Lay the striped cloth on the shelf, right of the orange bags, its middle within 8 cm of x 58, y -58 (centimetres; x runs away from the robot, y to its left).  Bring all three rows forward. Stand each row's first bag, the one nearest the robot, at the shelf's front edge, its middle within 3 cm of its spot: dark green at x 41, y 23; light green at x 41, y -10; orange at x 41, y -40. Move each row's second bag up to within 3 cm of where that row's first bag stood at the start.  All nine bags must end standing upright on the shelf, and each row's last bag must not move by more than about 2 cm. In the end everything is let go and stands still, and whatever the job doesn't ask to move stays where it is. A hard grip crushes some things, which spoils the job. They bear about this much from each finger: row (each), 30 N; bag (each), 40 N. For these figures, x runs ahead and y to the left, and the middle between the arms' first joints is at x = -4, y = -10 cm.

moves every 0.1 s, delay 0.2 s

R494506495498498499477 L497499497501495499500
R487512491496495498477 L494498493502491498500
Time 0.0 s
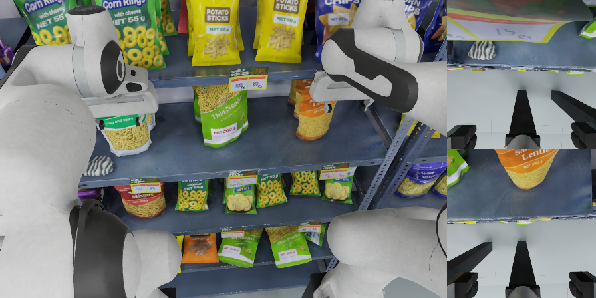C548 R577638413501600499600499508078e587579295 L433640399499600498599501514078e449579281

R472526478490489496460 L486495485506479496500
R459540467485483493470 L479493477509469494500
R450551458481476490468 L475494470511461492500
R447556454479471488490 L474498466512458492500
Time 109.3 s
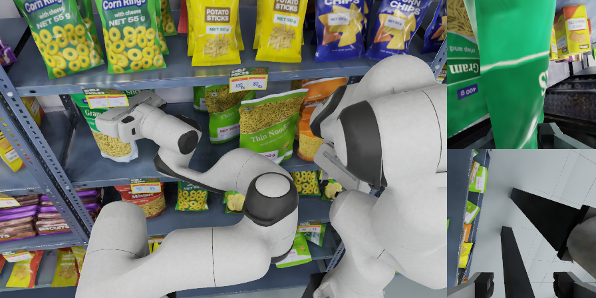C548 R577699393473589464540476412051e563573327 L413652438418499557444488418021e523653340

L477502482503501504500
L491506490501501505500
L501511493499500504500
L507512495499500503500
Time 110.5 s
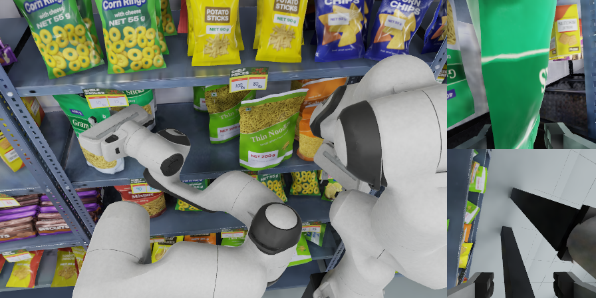C548 R577699393473589464540476412051e563573327 L407655428420495559441490420035e523669333

L528506482498500501510
L542506491498505498516
L552508501498509495510
L557509516498511493513
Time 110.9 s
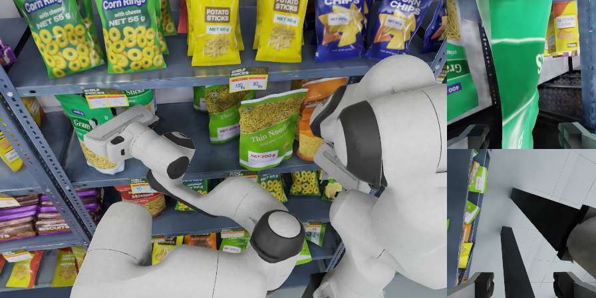C548 R577699393473589464540476412051e563573327 L412653426421491560441489420059e524669328

L557508527498512491508
L546508545497511490507
L536508559497509489500
L521508570497507488500
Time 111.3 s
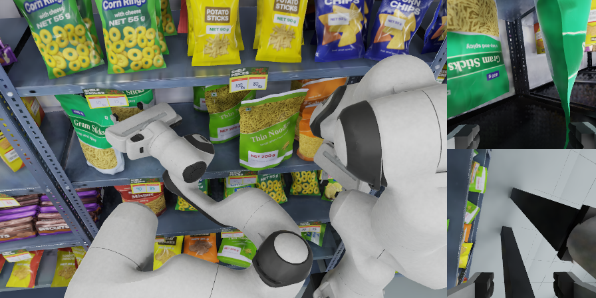C548 R577699393473589464540476412051e563573327 L430651431430490571430490430074e525668318

L508507576497505489500
L497508567497502490500
L492508555497500491500
L493510536497499492500
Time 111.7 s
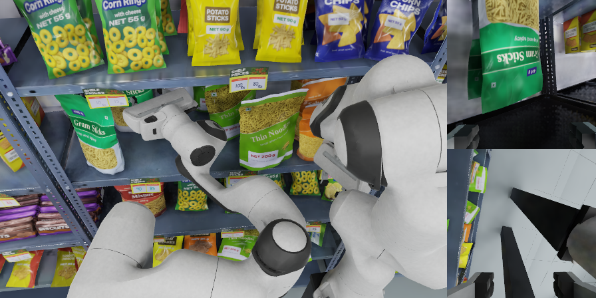C548 R577699393473589464540476412051e563573327 L440649448439494579421494438074e525665325

L496511521497499493500
L498512511497499493500
L499512506497499493500
L498512505497498493500
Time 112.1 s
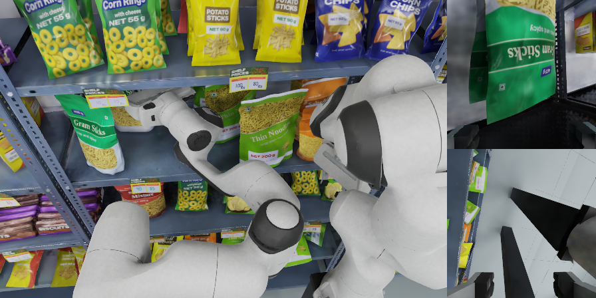C548 R577699393473589464540476412051e563573327 L438648458439495579421495439074e523665335

L497512505497498493500
L497512505497498494500e501484505
L496510504498498495500e501486505
L496506502499498496500
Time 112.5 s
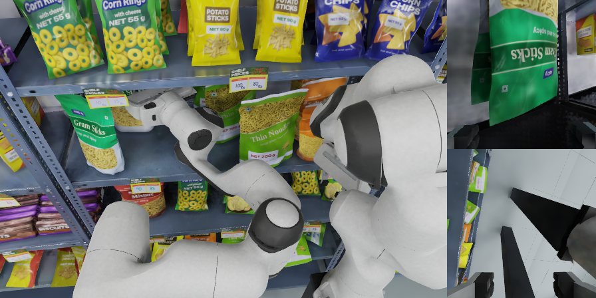C548 R577699393473589464540476412051e563573327 L438649459439496580421496439074e523663335

L497502501
hold
hold
hold
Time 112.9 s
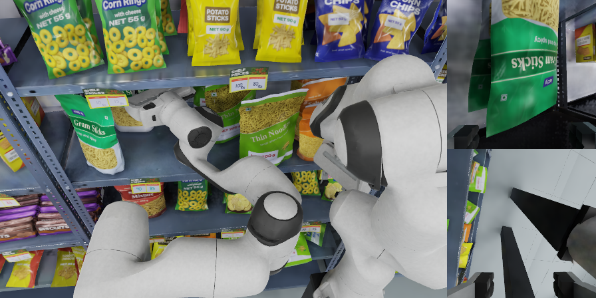C548 R577699393473589464540476412051e563573327 L437651459438500579421499438074e524660336

hold
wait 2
L499500506500502502500
L498500512500504502500
L496500526500507501500
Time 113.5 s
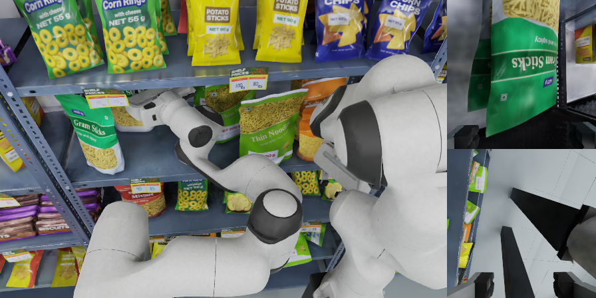C548 R577699393473589464540476412051e563573327 L437651460438501578422500438074e524659337

L493499538501509502500
L488496543502509503500
L485496543503508503500
L483497538503506503500
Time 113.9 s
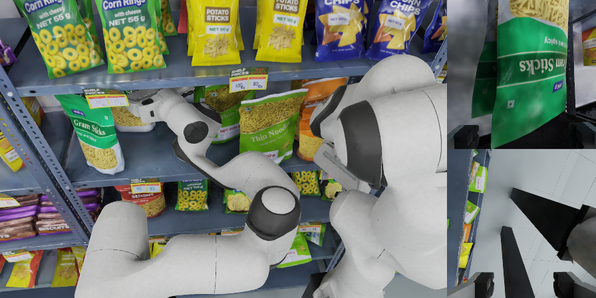C548 R577699393473589464540476412051e563573327 L436652465442504581419500442074e522660341

L483497532503504503500
L487497523503503503500
L491497517503503502500
L498498510503504502500
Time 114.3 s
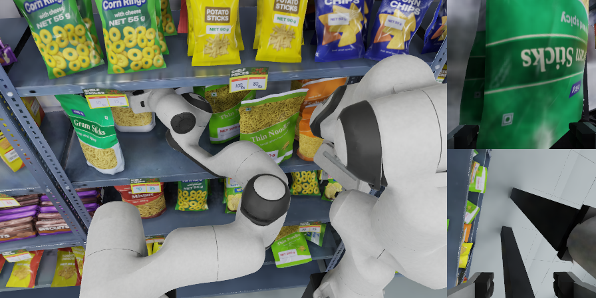C548 R577699393473589464540476412051e563573327 L429652475444503583417499444074e518662350

L502498505503504502500
L505498500503503502496
L506498497503503502500
L507498494503503502490
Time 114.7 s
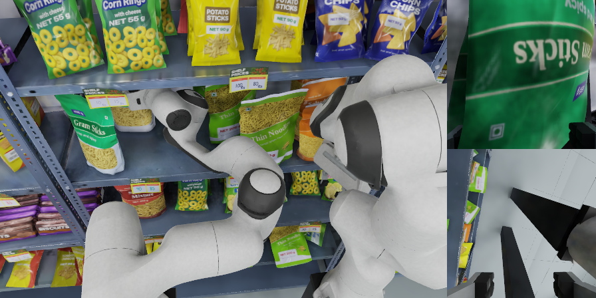C548 R577699393473589464540476412051e563573327 L426652477444503583417499444074e517662354

L508498492503503502500
L508498488503502502495
L507498485503502502495
L505498481503501502490
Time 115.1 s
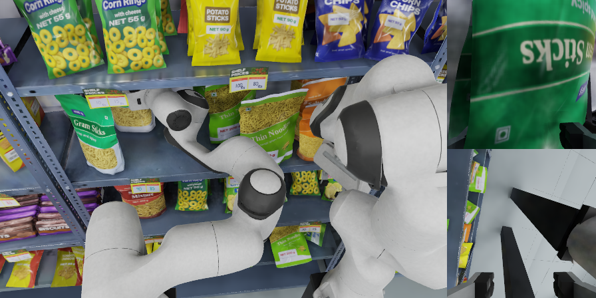C548 R577699393473589464540476412051e563573327 L427652477444503583417499444060e517662354

L503499477502501502491
L499500473502501501490
L497500471502501501495
L494501471502500501490
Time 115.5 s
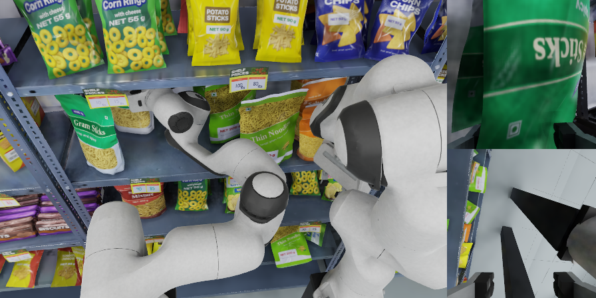C548 R577699393473589464540476412051e563573327 L428651474444502582417498444044e518662351

L493500472502500501490
L491500478502498501491
L492501484502496500500
L492501494502493500506
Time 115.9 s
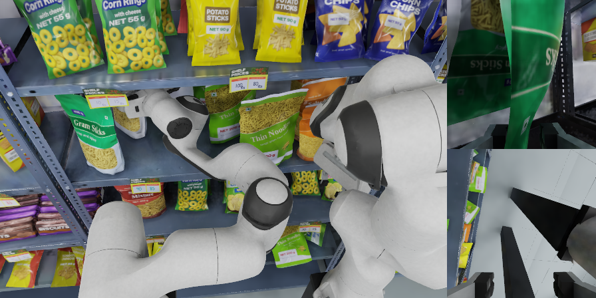C548 R577699393473589464540476412051e563573327 L425651467441502581419498441026e520663348

L491500502502490500508e496489515
L492501508501490499512e494485520
L491500513501492497508
L493500511502495496507
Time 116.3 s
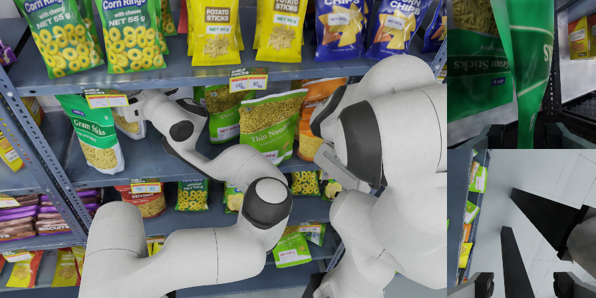C548 R577699393473589464540476412051e563573327 L423651464434499575425496434033e519662348

L495500507502497496500
L499500503501499497500
L501501501501500497500
L502501501501500497495
